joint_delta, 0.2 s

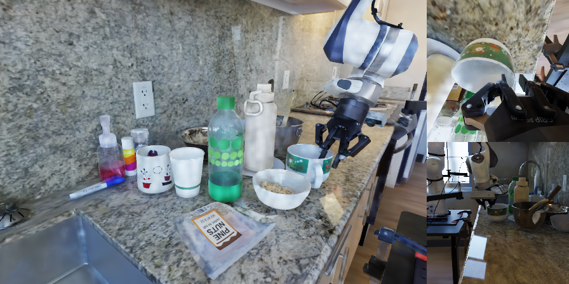R joints 1 7 -42 -143 40 128 -153, 360 -193 79, 13 46 -88, -98 18 -5, 34. Camera 207 445 330, 62 -72 -32, -76 -65 0

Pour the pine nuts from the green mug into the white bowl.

R504459491499455484542501
